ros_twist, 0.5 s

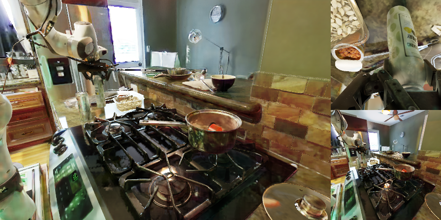R 419 548 175, 17 42 -89, -92 38 0, 51. Camera 175 -537 387, 52 78 -35, 83 -56 -1

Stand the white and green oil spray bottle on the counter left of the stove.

twist: {linear: {x: -0.001, y: -0.001, z: -0.036}, angular: {x: 0.00, y: 0.00, z: 0.00}}
gripper: {position: 0.012}
